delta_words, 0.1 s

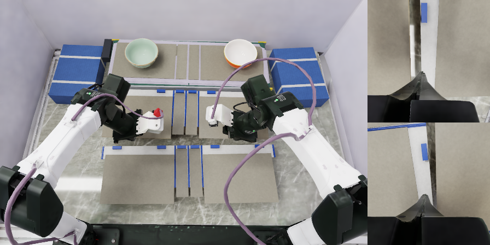R 157 762 290, -46 89 3, 6 0 100, 0. L -154 773 292, 45 89 -3, 1 -5 -100, 0. Camera 914, 0 91 41, 100 0 0

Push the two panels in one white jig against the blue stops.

R right 12 down 21 near 5 ccw 1 tipright 4 open 1 L left 7 down 10 away 3 tipaway 2 cw 2 tipleft 3
